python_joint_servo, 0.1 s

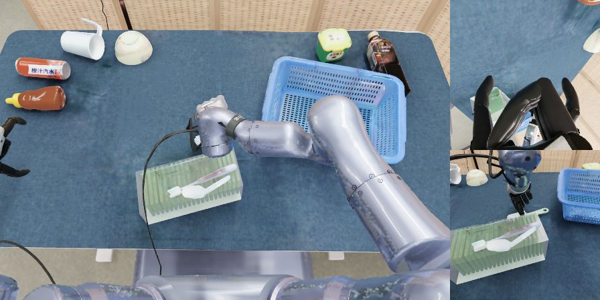R joints 92 -113 39 -55 33 58 -113, 453 18 17, -33 20 -92, 92 26 -28, 25, tips -28 98 110, -49 119 134, -46 76 90, -56 72 72, -63 75 50. L joints -8 -66 -4 -93 81 81 5, 348 435 158, 40 -53 -75, 89 5 45, 96, tips 30 74 132, 43 155 136, 39 78 82, 46 78 64, 56 80 46. Camera -2 -6 795, 47 -1 -88, -2 -100 0
right.servo_j([1.613, -1.975, 0.680, -0.964, 0.580, 1.020, -1.979])
right.gripper.move(0.025)
right.move_thumb(-0.028, 0.098, 0.110)
right.move_index(-0.049, 0.119, 0.134)
right.move_middle(-0.046, 0.076, 0.090)
right.move_ring(-0.056, 0.072, 0.072)
right.move_little(-0.063, 0.075, 0.050)
left.servo_j([-0.133, -1.150, -0.063, -1.630, 1.412, 1.420, 0.082])
left.gripper.move(0.096)
left.move_thumb(0.030, 0.074, 0.132)
left.move_index(0.043, 0.155, 0.136)
left.move_middle(0.039, 0.078, 0.082)
left.move_ring(0.046, 0.078, 0.064)
left.move_little(0.056, 0.080, 0.046)

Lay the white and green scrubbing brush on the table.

right.servo_j([1.630, -1.967, 0.639, -0.961, 0.609, 1.004, -1.954])
right.gripper.move(0.017)
right.move_thumb(-0.029, 0.097, 0.110)
right.move_index(-0.049, 0.118, 0.133)
